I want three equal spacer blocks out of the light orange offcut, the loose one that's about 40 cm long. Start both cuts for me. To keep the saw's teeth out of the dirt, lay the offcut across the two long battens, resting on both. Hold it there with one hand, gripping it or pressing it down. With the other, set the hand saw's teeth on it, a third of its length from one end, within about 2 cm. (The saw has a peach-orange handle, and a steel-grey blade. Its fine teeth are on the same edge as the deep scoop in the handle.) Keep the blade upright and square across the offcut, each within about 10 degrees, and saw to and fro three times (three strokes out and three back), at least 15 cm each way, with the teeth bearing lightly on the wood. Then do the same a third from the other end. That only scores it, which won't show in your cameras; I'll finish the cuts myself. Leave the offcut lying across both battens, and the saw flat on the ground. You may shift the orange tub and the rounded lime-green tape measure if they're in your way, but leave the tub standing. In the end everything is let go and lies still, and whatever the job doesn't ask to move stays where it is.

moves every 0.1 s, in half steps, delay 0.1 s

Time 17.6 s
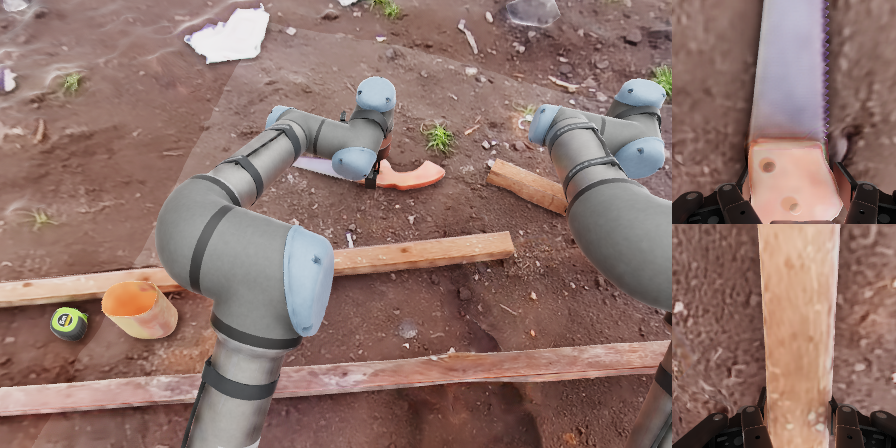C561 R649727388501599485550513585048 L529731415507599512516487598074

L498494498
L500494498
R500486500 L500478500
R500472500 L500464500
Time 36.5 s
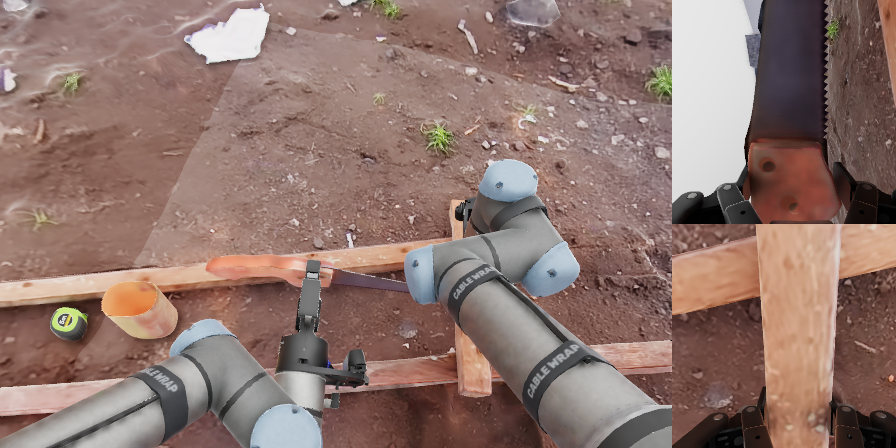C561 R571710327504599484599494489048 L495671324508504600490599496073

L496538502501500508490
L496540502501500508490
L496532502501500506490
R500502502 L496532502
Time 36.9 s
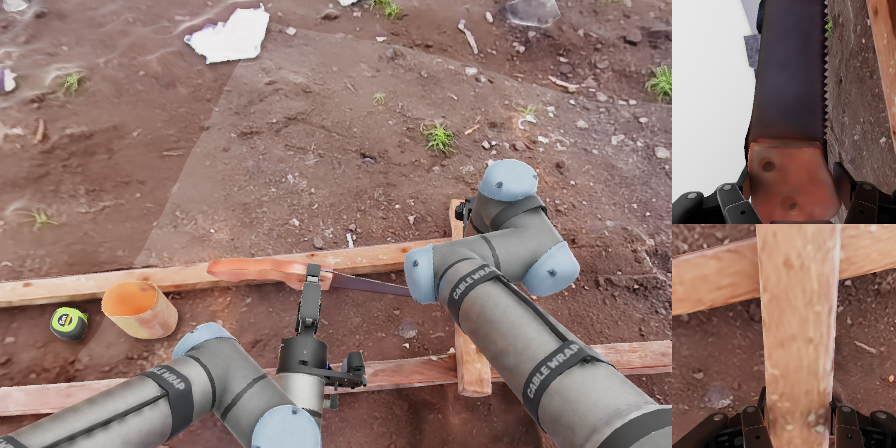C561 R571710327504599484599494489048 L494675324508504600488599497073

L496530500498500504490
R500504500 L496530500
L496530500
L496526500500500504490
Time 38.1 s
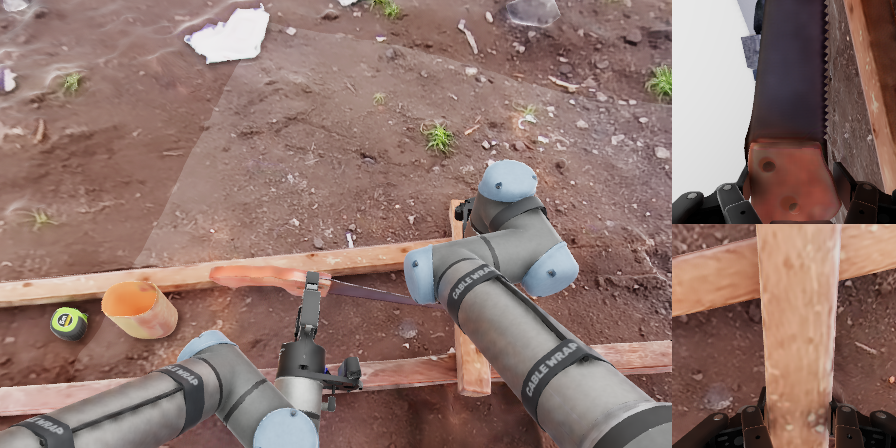C561 R571710327504599484599494489048 L494683324508504600485599497073

L498512500
L498512500
L498510500
L498510500
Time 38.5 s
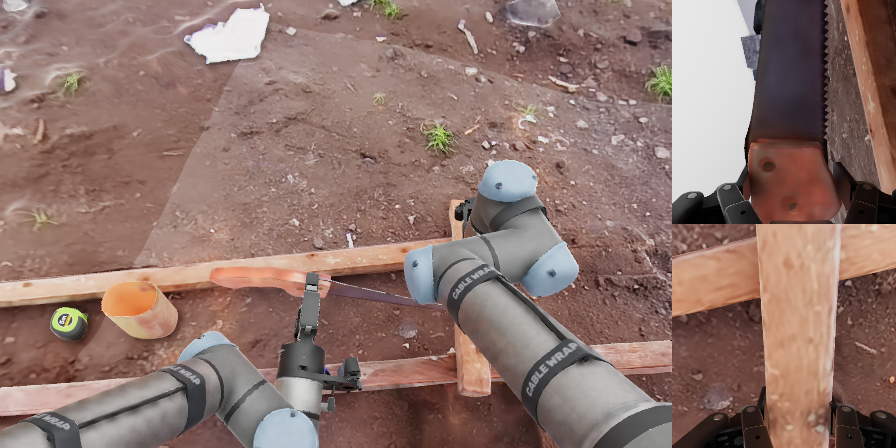C561 R571710327504599484599494489048 L493684324508504600485599497073

L498510500
L498510500
L498510500
L498510500
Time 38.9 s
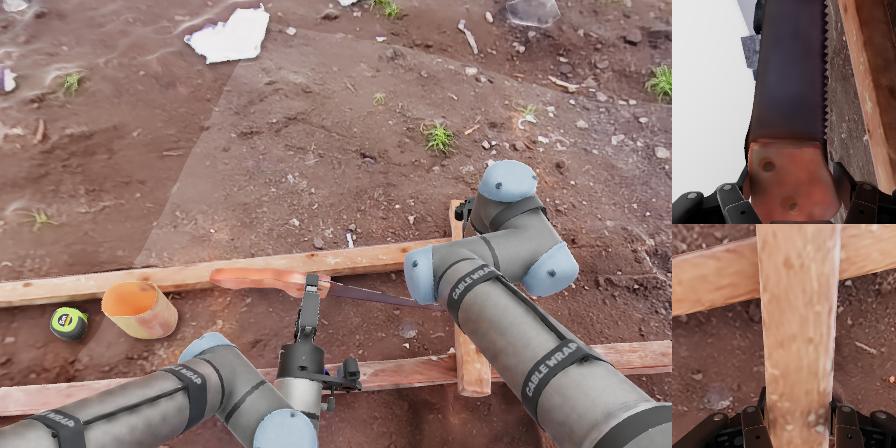C561 R571710327504599484599494489048 L493685324508504600485599497073

L498510500
L498510500
L498510500
L498508500
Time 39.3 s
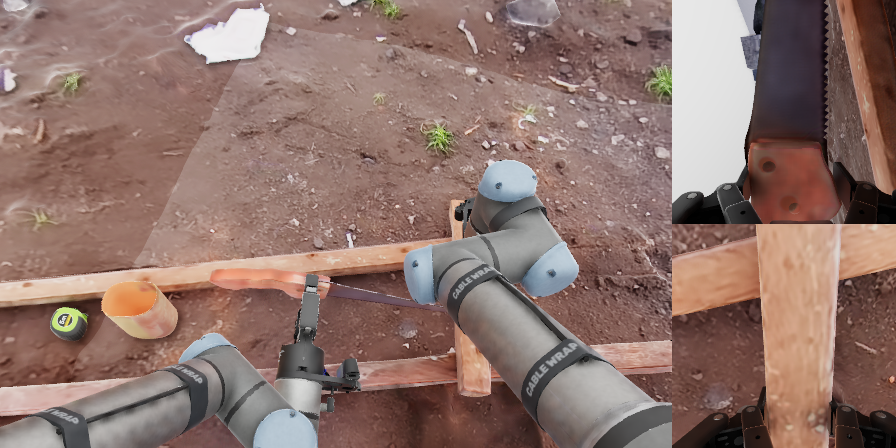C561 R571710327504599484599494489048 L493686324508504600485599497073

L498506500
L500504500
L500504500
hold
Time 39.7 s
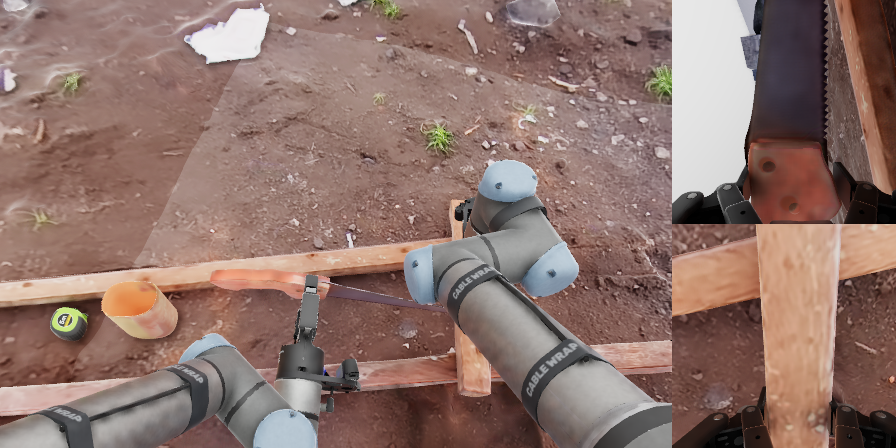C561 R571710327504599484599494489048 L493687324508504600485599497073

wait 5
L500502498
R500502500 L500504498
L500506498
L500506500
L500506500
L500506500
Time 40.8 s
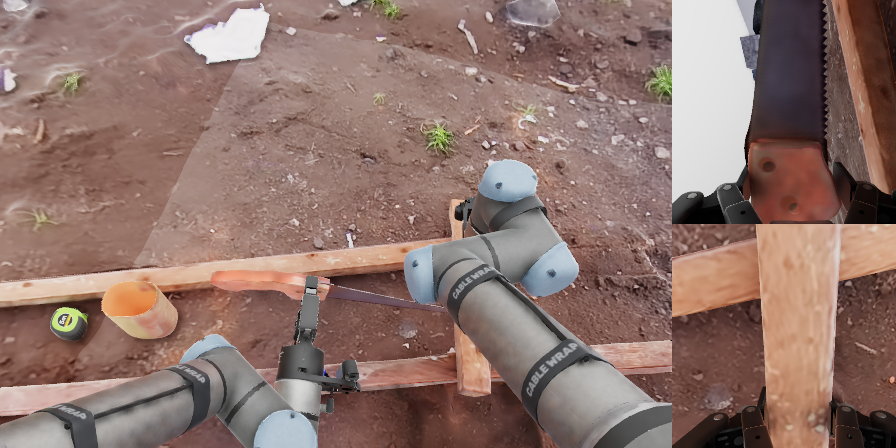C561 R571710327504599484599494489048 L493688324508504600485599497073

R502504500 L500506500
R502504498 L500506500
R502504498 L500506500
L500506500
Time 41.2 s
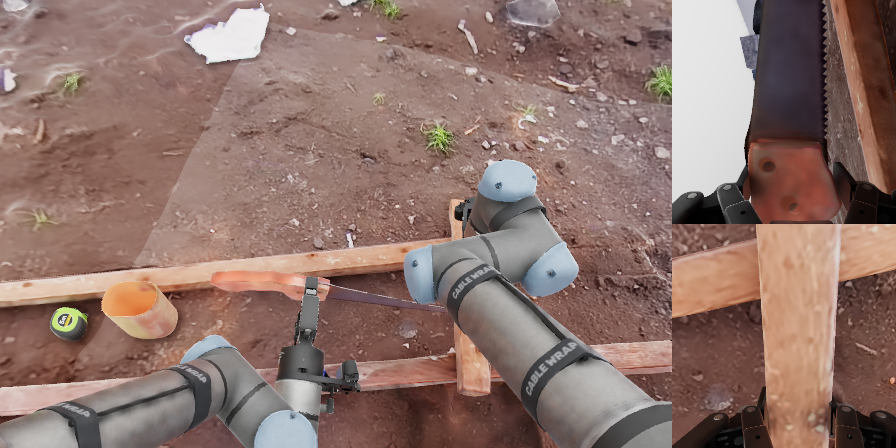C561 R571711328504599484599494489048 L493688324508504600485599497073

L500506500
L500506500
hold
hold
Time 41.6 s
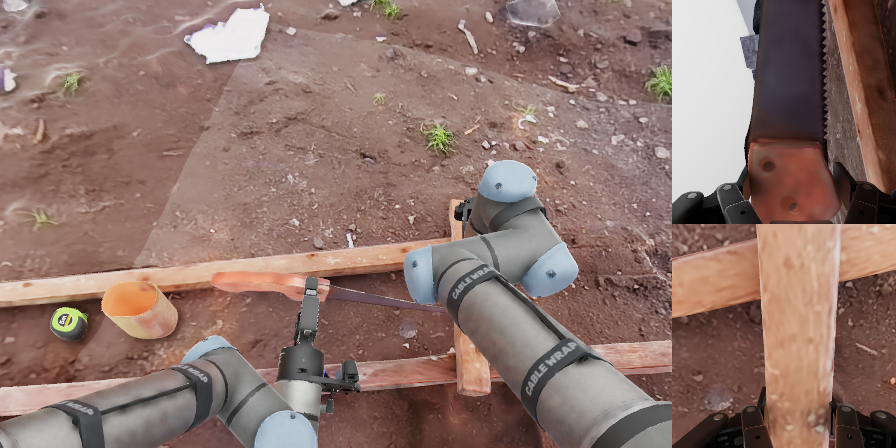C561 R571711328504599484599494489048 L493689324508504600485599497073

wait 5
L512498499
L524498496
L536496494
L544496493502498502490
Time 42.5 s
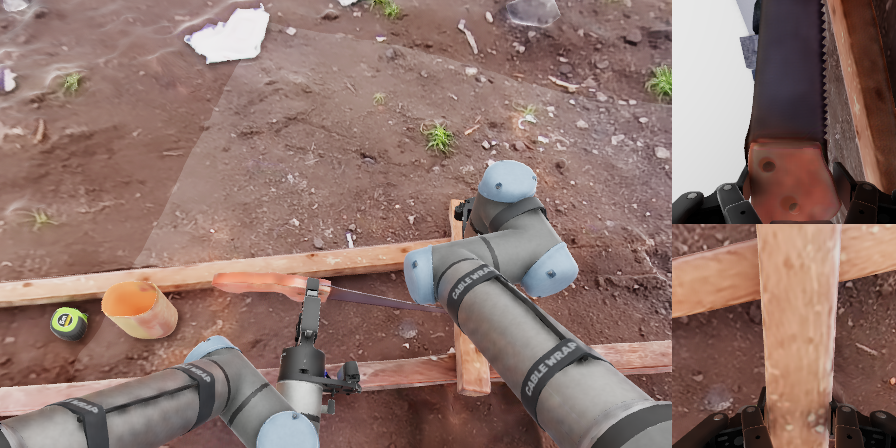C561 R571711328504599484599494489048 L494689324508505600485599497073

L540496494
L542498494
L544498495
L546500495
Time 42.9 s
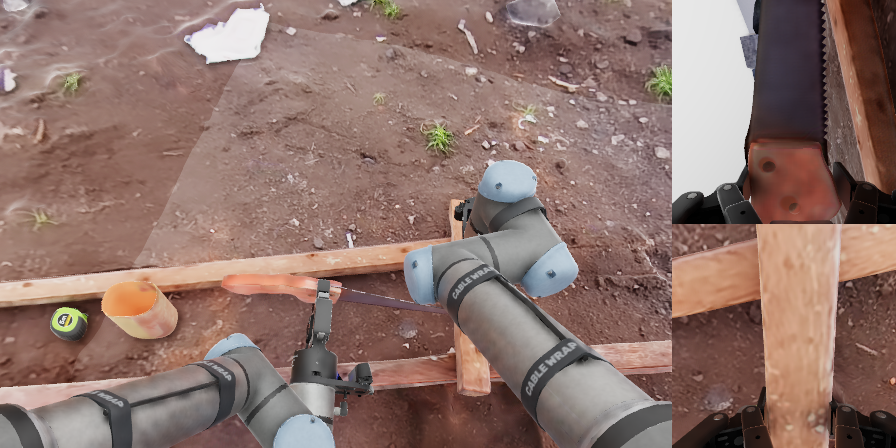C561 R571711328504599484599494489048 L499689323507504600484599497073

L550500495
L548500495
L548500495
L548500495
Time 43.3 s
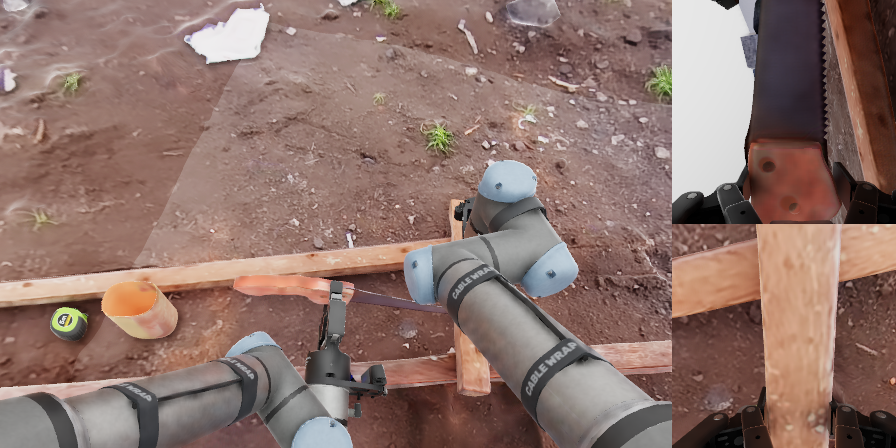C561 R571711328504599484599494489048 L504689323507504600484599498073

L550500495
L550500495
L548500495
L550500495
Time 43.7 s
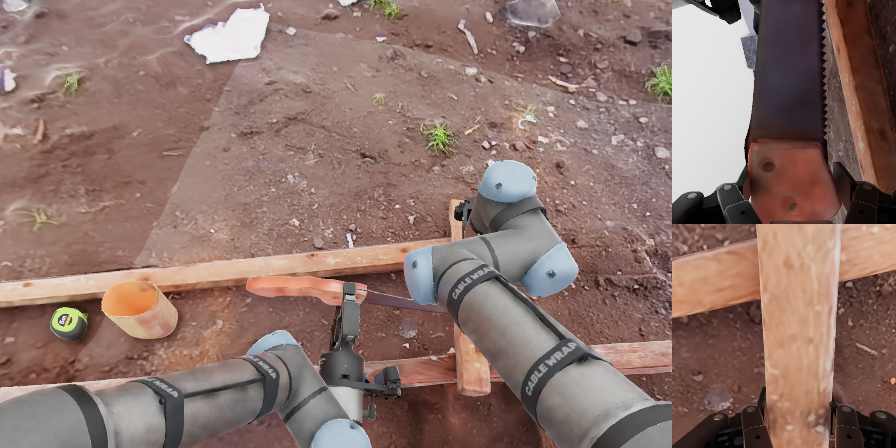C561 R571711328504599484599494489048 L511689322507504600484599498073

L550502495
L550502495
L550502495
L548502493
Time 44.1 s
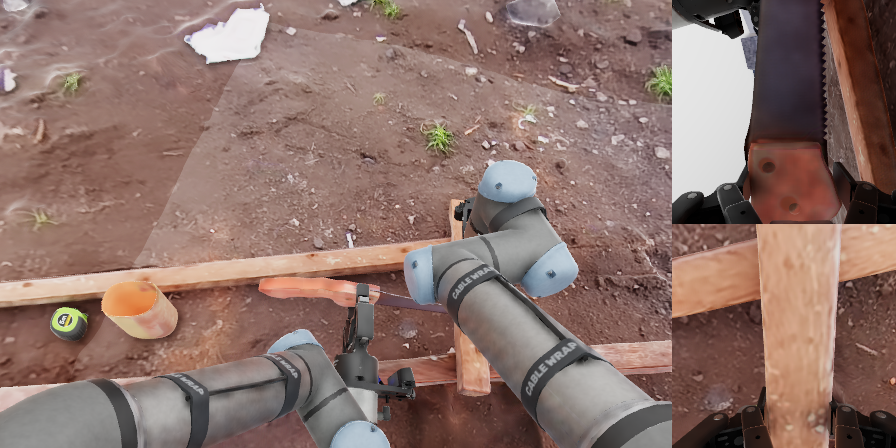C561 R571711328504599484599494489048 L516689321507504600484599498073

L548502493
L546500493
L546500495
L542500496
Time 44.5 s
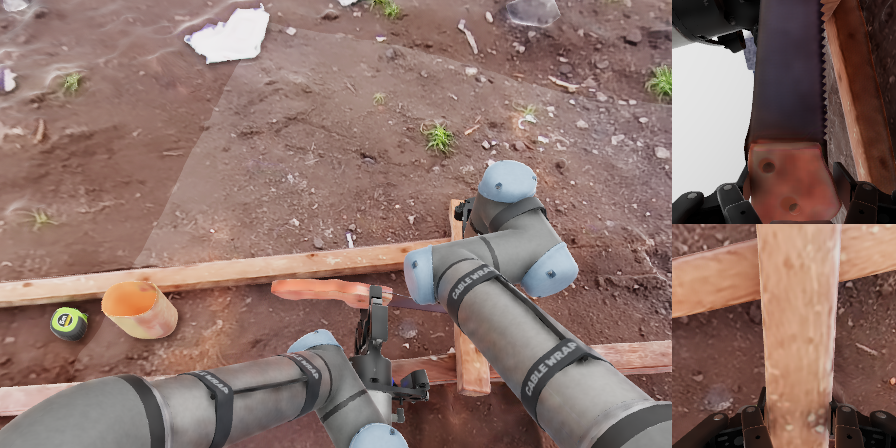C561 R571711328504599484599494489048 L522690321507504600484599498073

L540500496
L536502496
L530502497
L528502497
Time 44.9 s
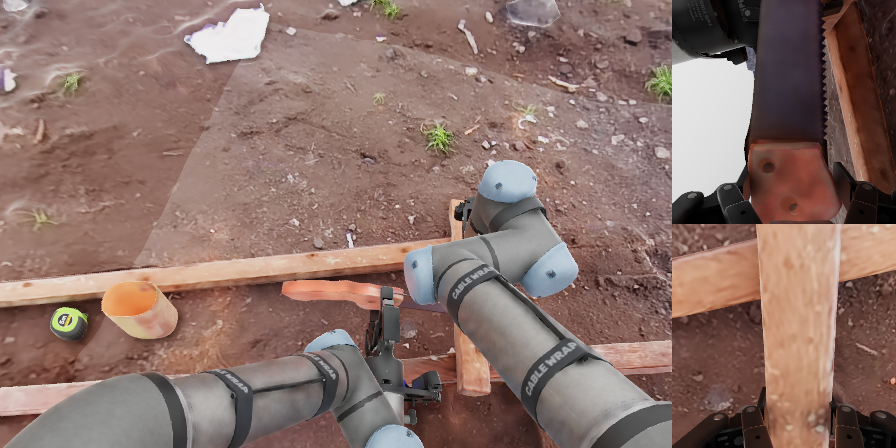C561 R571711328504599484599494489048 L526690320507504600484599498073

L524500498
L524500498
L522500498
L520500498
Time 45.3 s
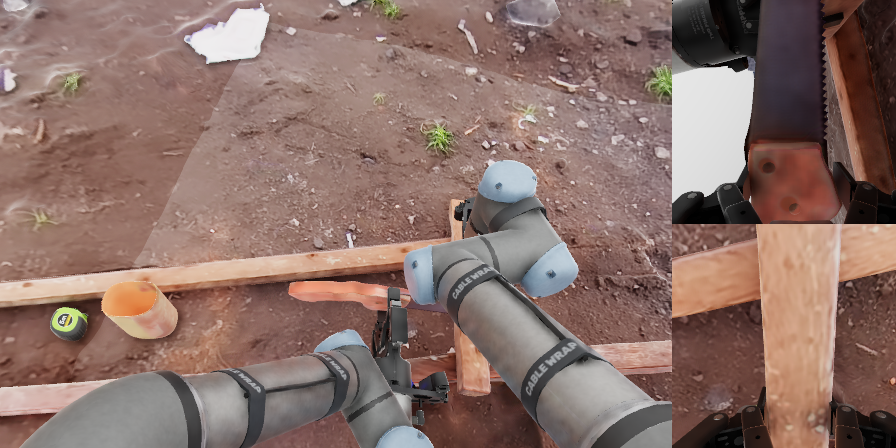C561 R571711328504599484599494489048 L529690320507504600484599498073

L518500498
L516500498
L516500498
L514500499
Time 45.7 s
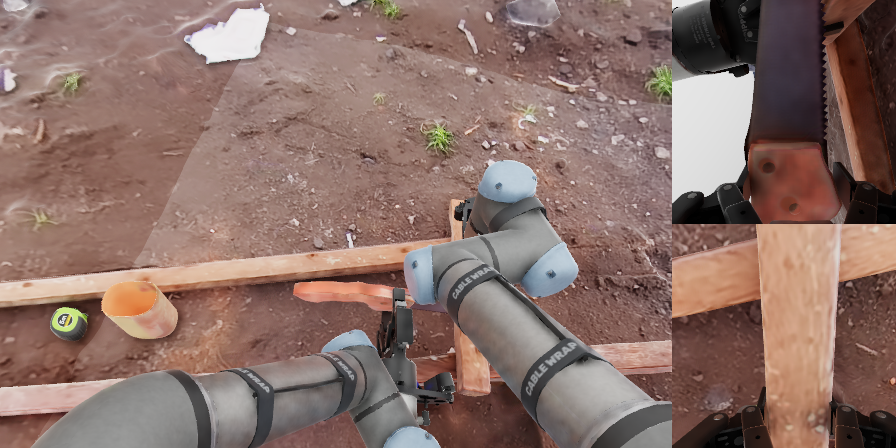C561 R571711328504599484599494489048 L531690320507504600484599497073

L514500499
L512500499
L512500497
L510500497
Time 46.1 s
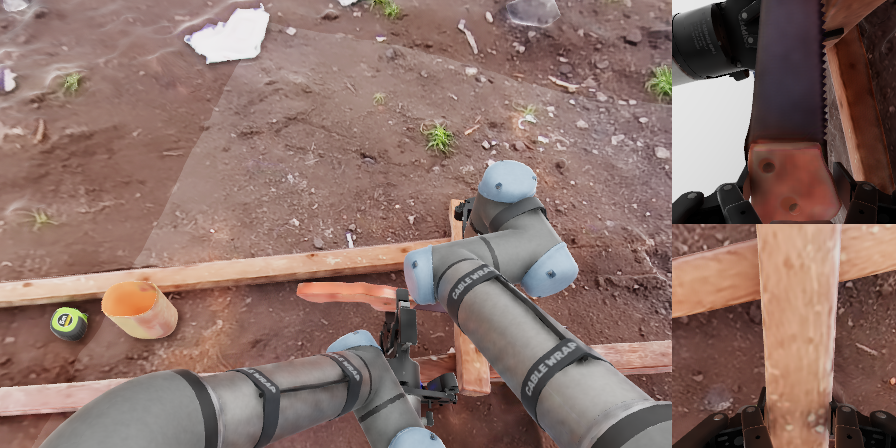C561 R571711328504599484599494489048 L532690320507504600484599497073

L510500497
L510500499
L510498499
L510498499
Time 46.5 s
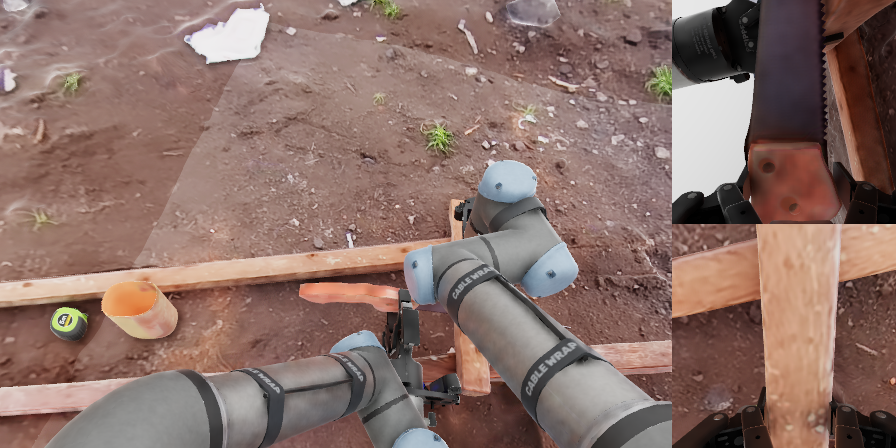C561 R571711328504599484599494489048 L533690319507504600484599498073

L510498499
L510500499
L510500499
L508500499
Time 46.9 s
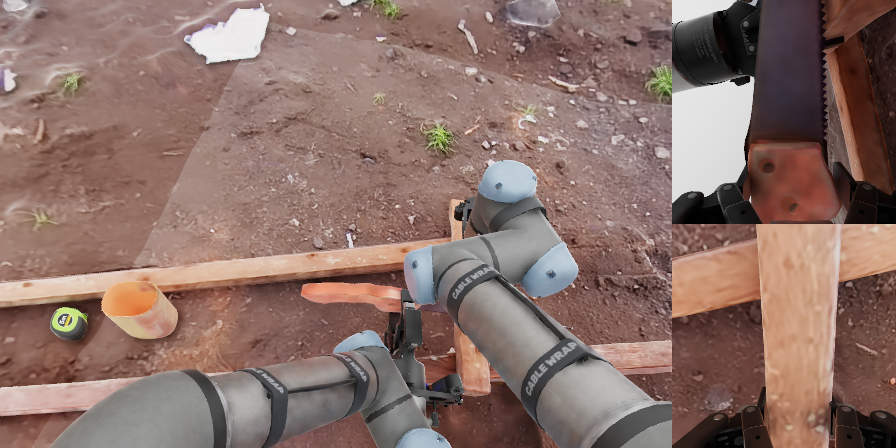C561 R571711328504599484599494489048 L534690319507504600484599497073

L506500499
L504500500
hold
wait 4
L488498501
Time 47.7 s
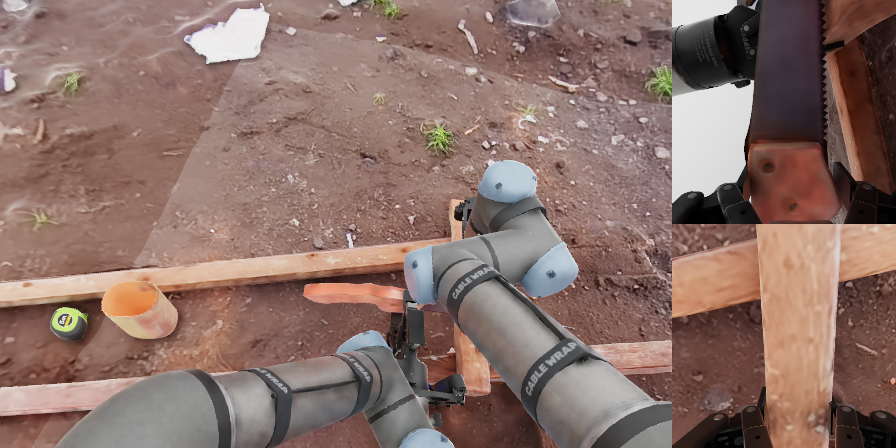C561 R571711328504599484599494489048 L535691319507504600484599498073

L476498502
L464496504
L454496505
L454496505498500502490
L452496505
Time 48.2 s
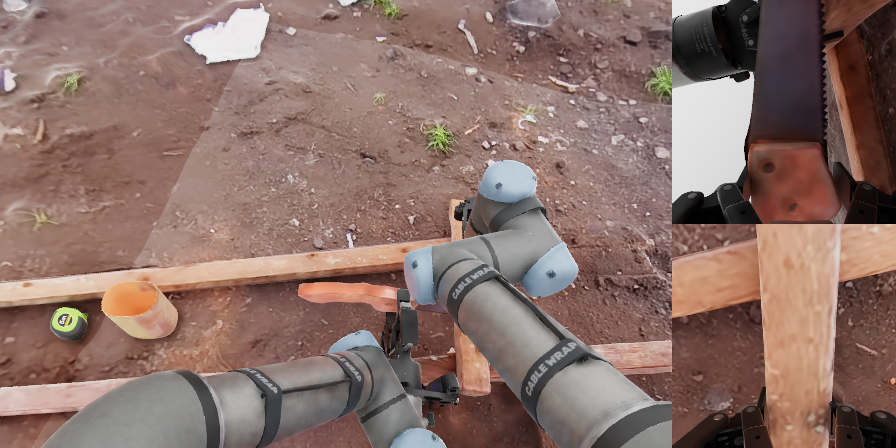C561 R571711328504599484599494489048 L532690319507504600484599497073

L452496505
L450496505
L448496507
L450496507
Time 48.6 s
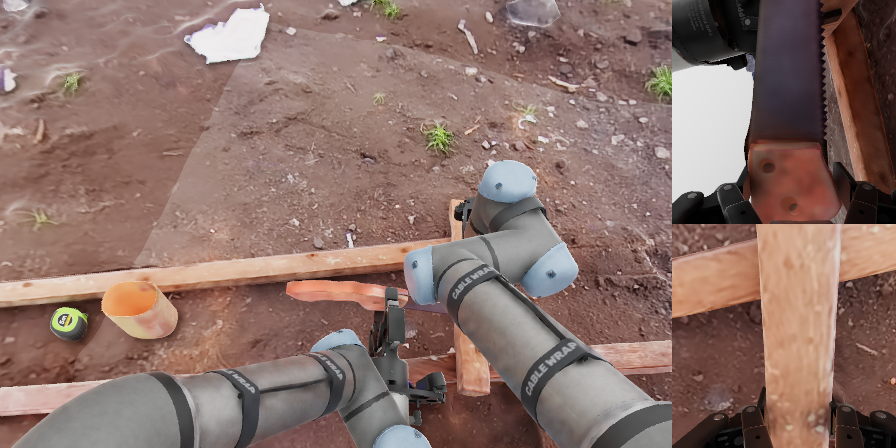C561 R571711328504599484599494489048 L526690320507505600483599497073

L450498507
L450498505
L448498505
L448498505
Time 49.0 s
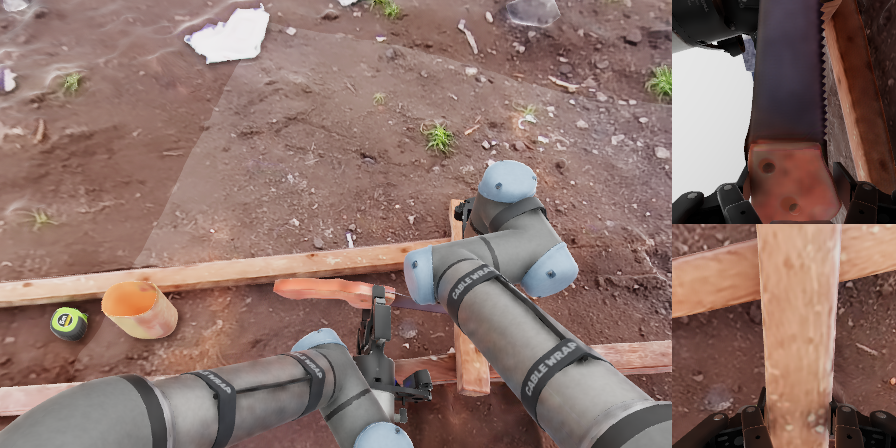C561 R571711328504599484599494489048 L520690321507505600483599497073

L450498505
L450498505
L448498505
L448498505
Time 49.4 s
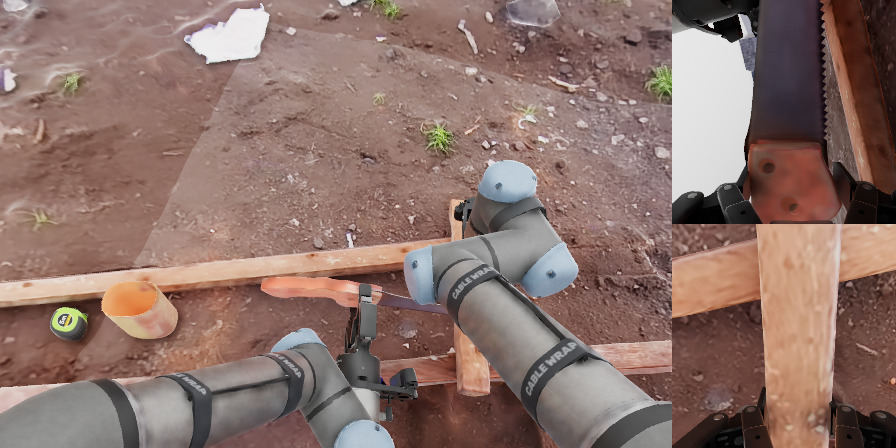C561 R571711328504599484599494489048 L515689322507505600483599497073

L448498505
L450498505
L450498505
L450498505
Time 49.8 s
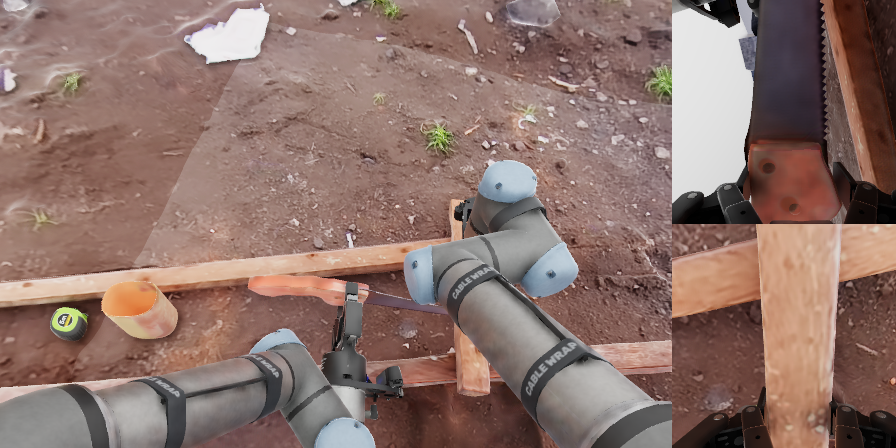C561 R571711328504599484599494489048 L509689322507505600483599497073

L448498505
L448498505
L450498505
L450498505
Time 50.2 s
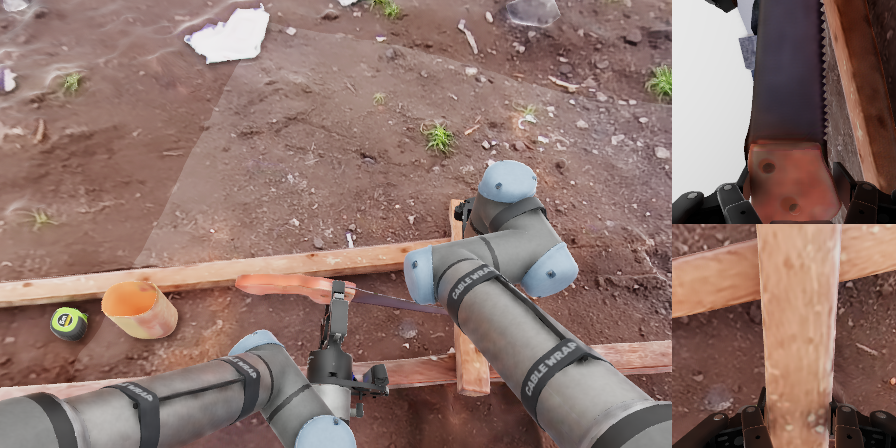C561 R571711328504599484599494489048 L504689323507505600483599497073

L450498503
L450500503
L448500503
L450500505
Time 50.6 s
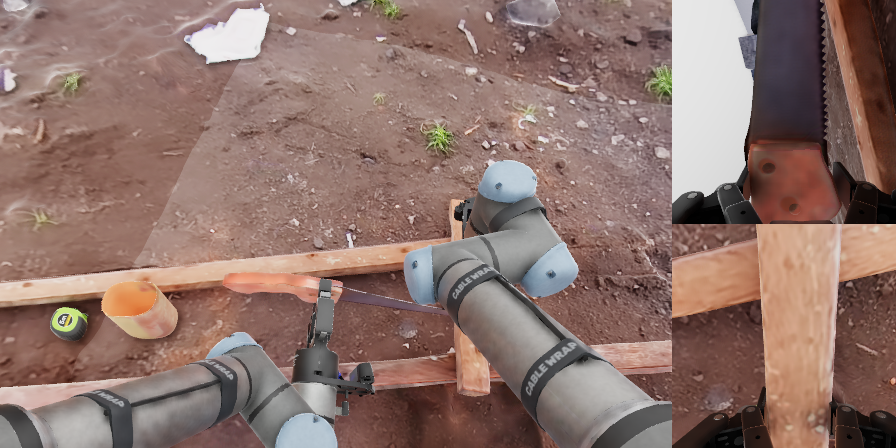C561 R571711328504599484599494489048 L497689323507505600483599497073

L474500503
L498500500
L520500498
L534500495
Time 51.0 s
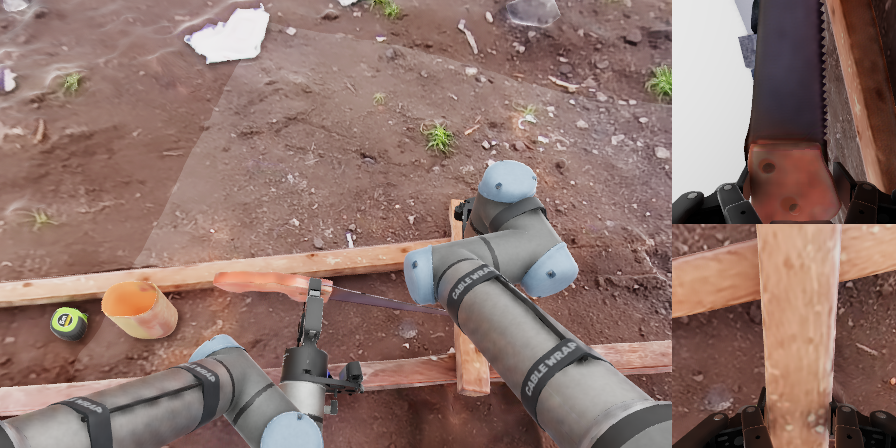C561 R571711328504599484599494489048 L494689324507505600483599497073

L540500496
L544500493
L546500495
L548502493
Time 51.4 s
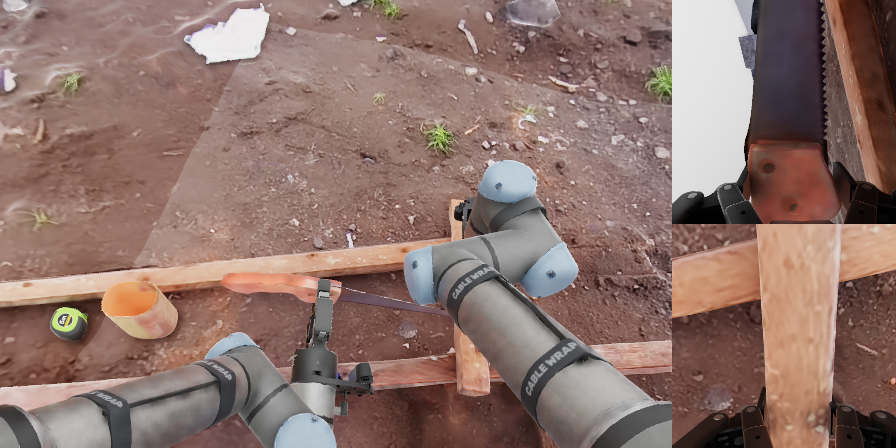C561 R571711328504599484599494489048 L499689323507505600483599497073

L548502495
L546502493
L546502495
L548502495
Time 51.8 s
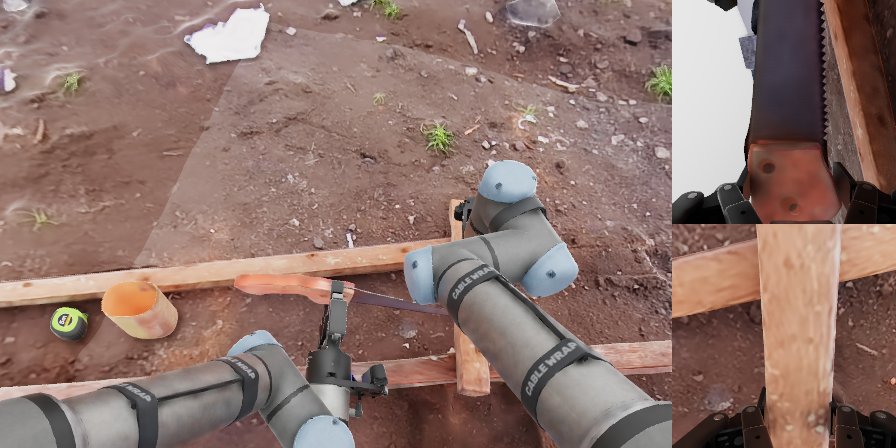C561 R571711328504599484599494489048 L505689323507505600483599497073

L548502495
L550502495
L546502493
L546502493
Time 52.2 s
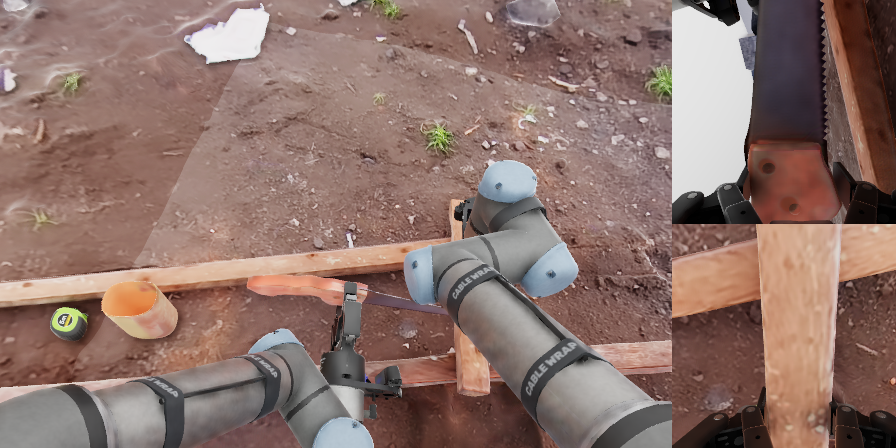C561 R571711328504599484599494489048 L510689322507505600483599497073

L546502493
L548502495
L548502495
L546502495
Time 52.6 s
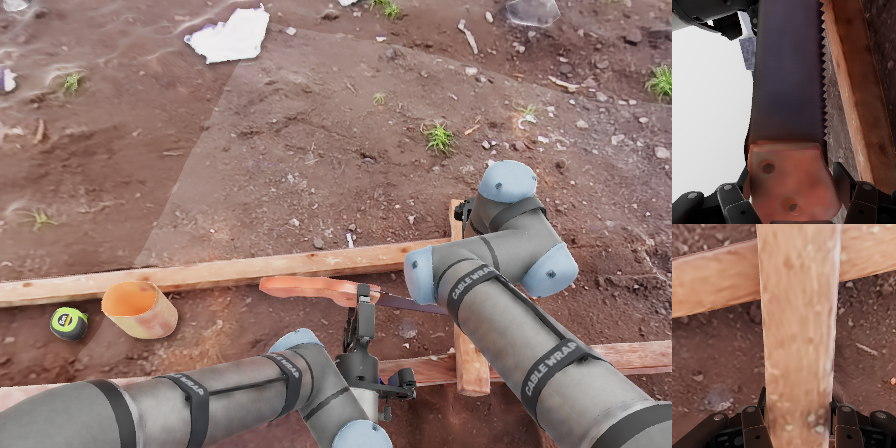C561 R571711328504599484599494489048 L516689321507505600483599497073

L546502495
L546502495
L544502493
L540502494
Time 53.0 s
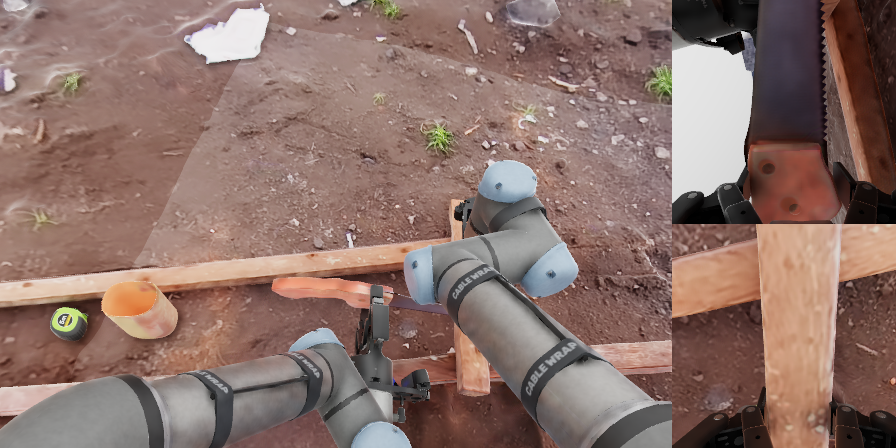C561 R571711328504599484599494489048 L522690321507505600483598497073

L538502494
L534502496
L528502497
L526502497
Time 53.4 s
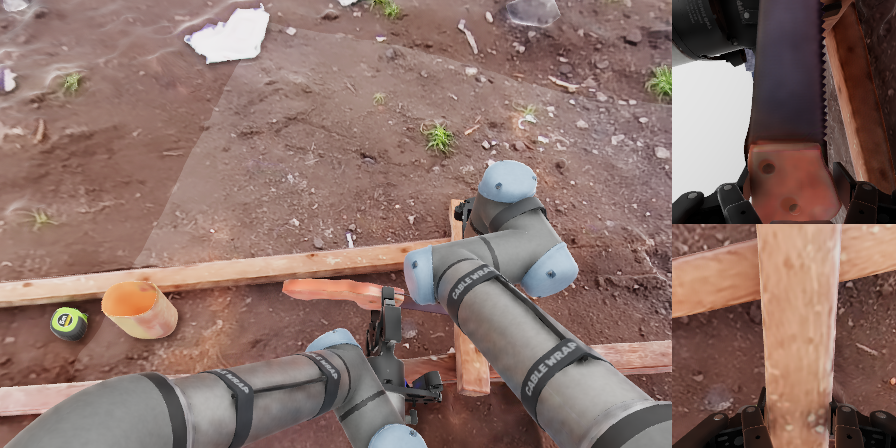C561 R571711328504599484599494489048 L526690320507505600483598497073

L522502498
L522502498
L520502498
L518500498
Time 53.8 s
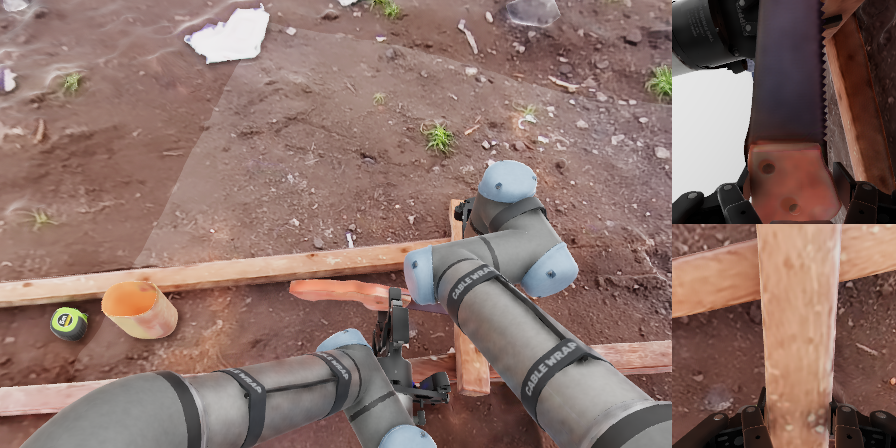C561 R571711328504599484599494489048 L529690320507505600483598497073

L516500498
L514500499
L514500499
L512502499
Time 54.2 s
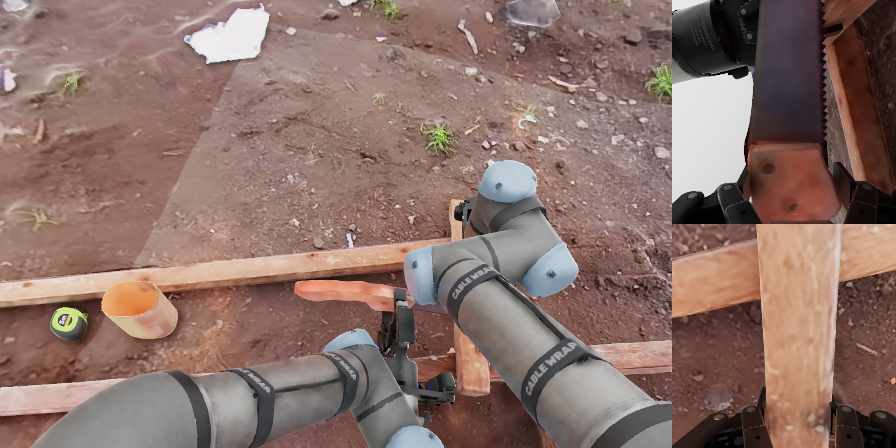C561 R571711328504599484599494489048 L531690320507505600483598497073

L512502499
L510502499
L508500499
L508500499
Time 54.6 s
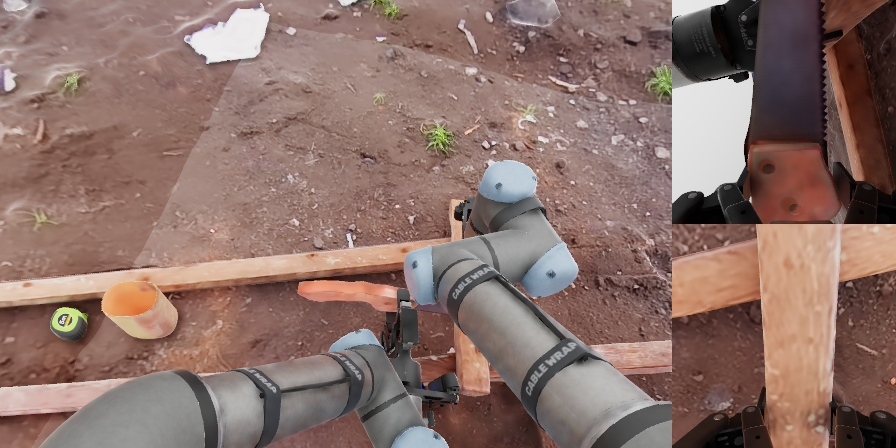C561 R571711328504599484599494489048 L533690320507505600483598497073

L508500499
L508500499
L508500499
L508500499
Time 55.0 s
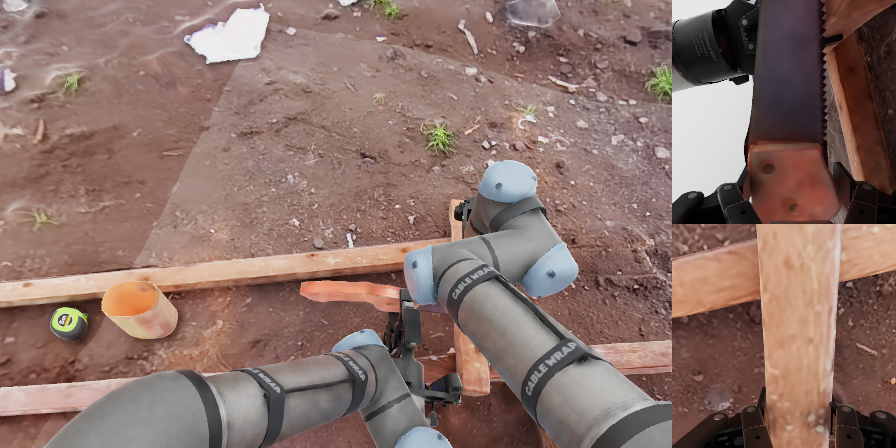C561 R571711328504599484599494489048 L534690319507505600483598497073

L508500499
L508500499
L508500499
L506500499
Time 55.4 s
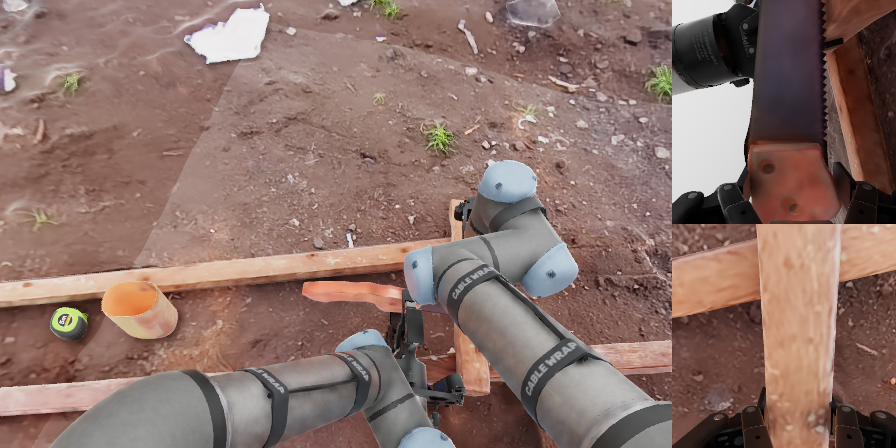C561 R571711328504599484599494489048 L535690319507505600483598497073

hold
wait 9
L488500501
L476500502
L464500504
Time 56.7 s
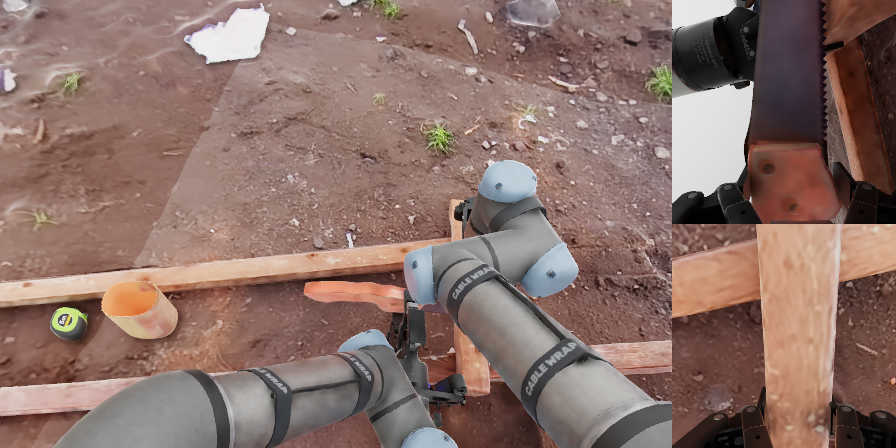C561 R571711328504599484599494489048 L535690319507505600483598497073

L456500505
L454500505
L452498505
L452498505
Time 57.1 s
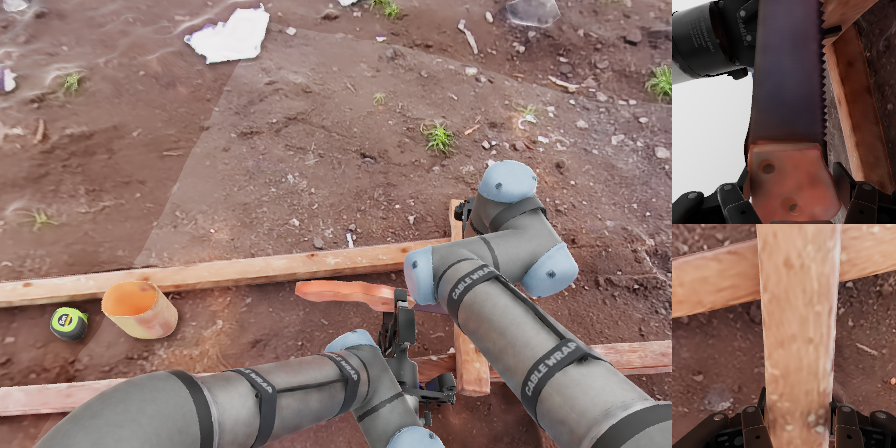C561 R571711328504599484599494489048 L530690320507505600483599497073

L450498505
L448498505
L452498505
L450496505
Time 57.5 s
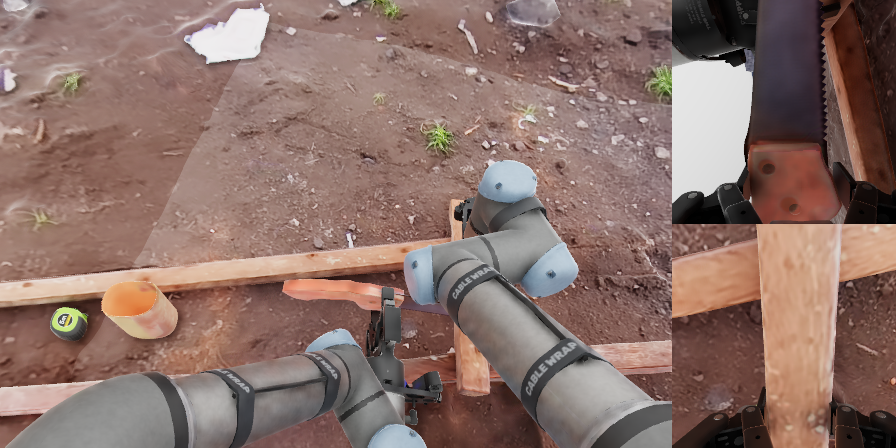C561 R571711328504599484599494489048 L524690320507505600483599497073

L450496505
L450498505
L450498505
L452498505
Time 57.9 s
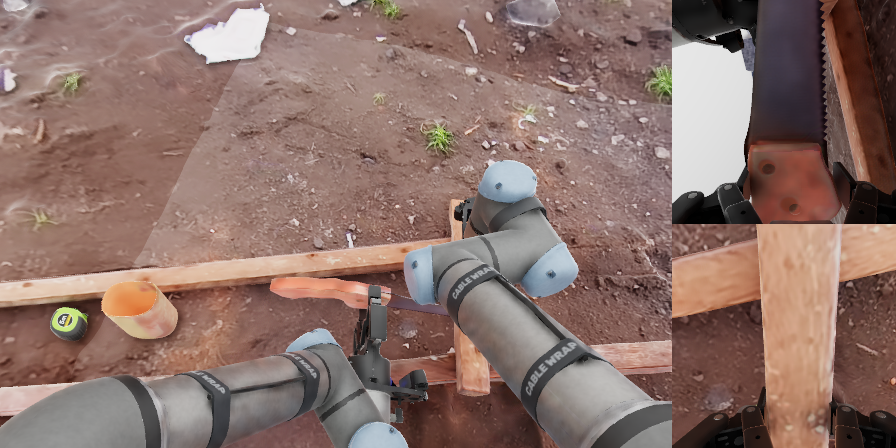C561 R571711328504599484599494489048 L519690321507505600483599497073

L452498505
L450498505
L450498505
L448498505
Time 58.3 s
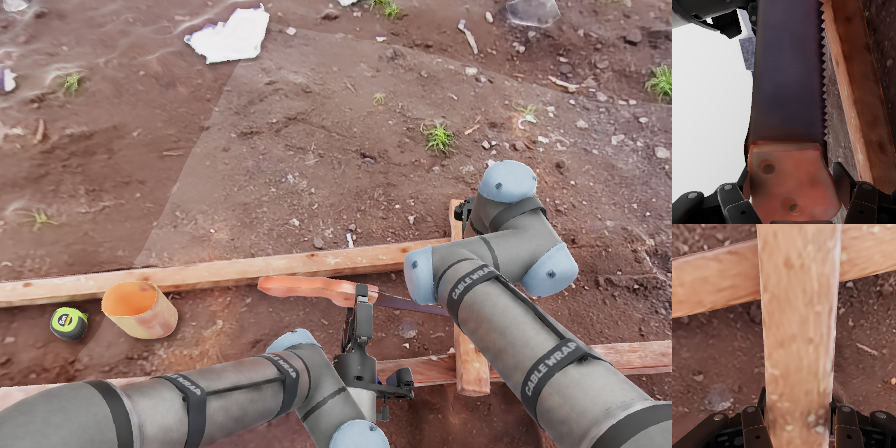C561 R571711328504599484599494489048 L513690322507505600483599497073

L452498505
L450498505500498500490
L450498505
L450498505
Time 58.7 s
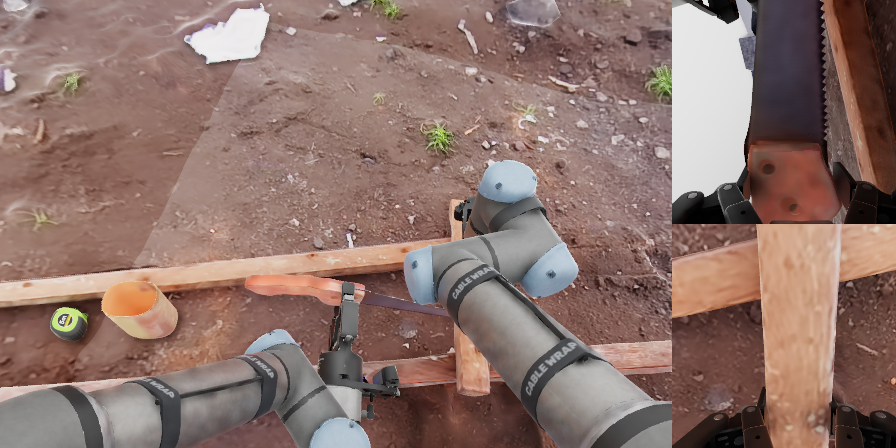C561 R571711328504599484599494489048 L507689322507505600483599497073

L450498505
L452498505
L452498505
L452498505
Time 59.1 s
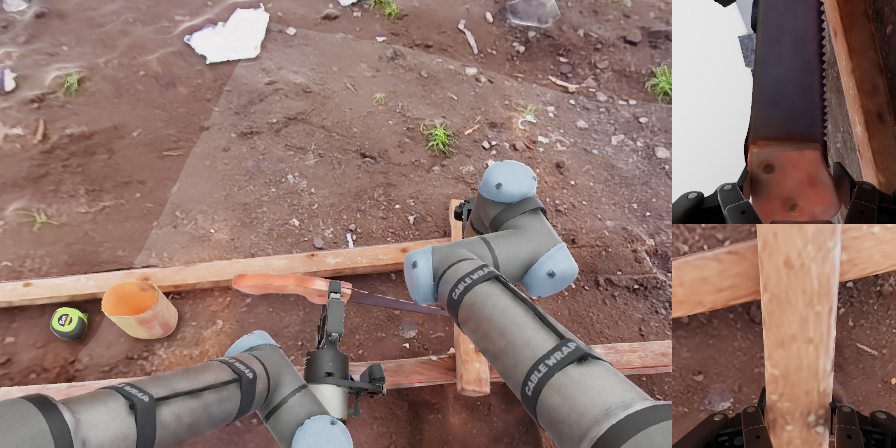C561 R571711328504599484599494489048 L501689323506505600483599496073

L450498505
L450498505
L452498505
L476498502
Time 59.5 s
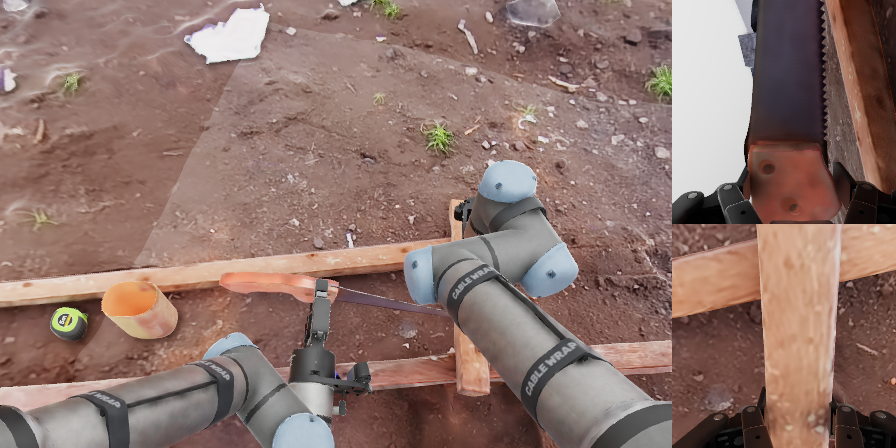C561 R571711328504599484599494489048 L496689324506505600483599496073

L500500498
L522500496
L534500495
L542500496
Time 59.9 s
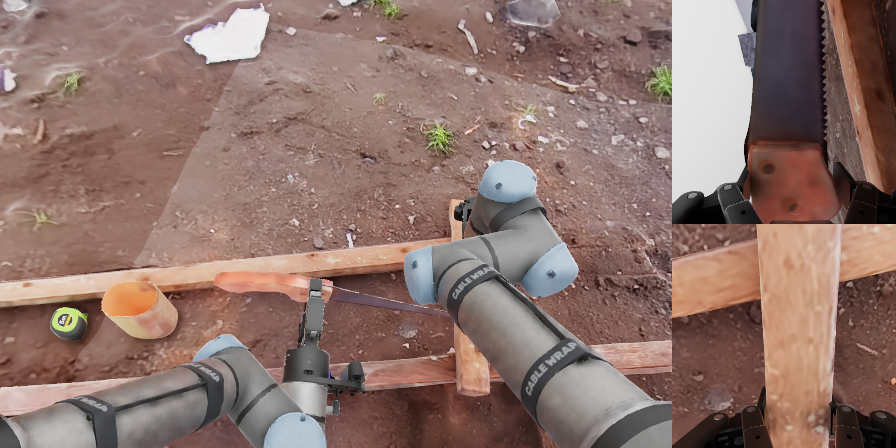C561 R571711328504599484599494489048 L496689323506505600483599497073

L544502495
L548502495
L548502495
L550502495
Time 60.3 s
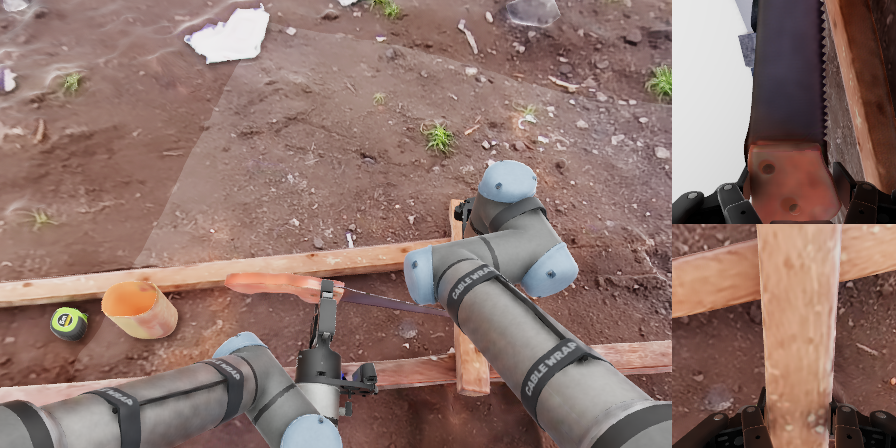C561 R571711328504599484599494489048 L500689323506505600483599497073

L548502495
L548502495
L548502495
L548502495
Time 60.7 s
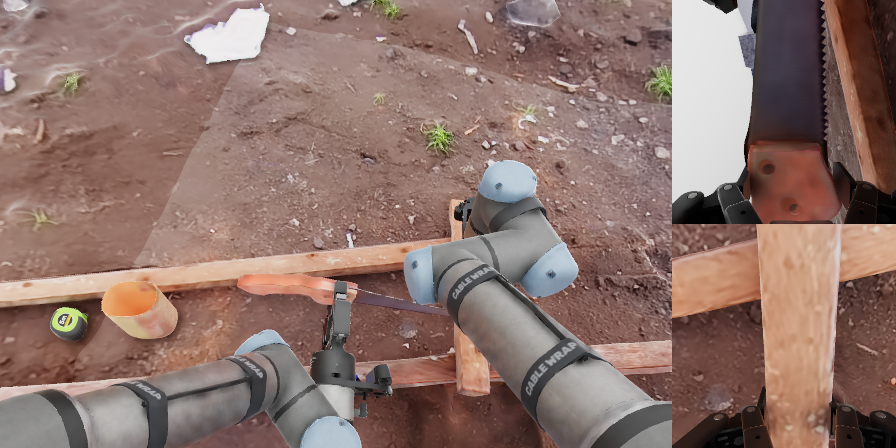C561 R571711328504599484599494489048 L506689322506504600483599497073

L550502493
L548502493
L548502493
L548502495
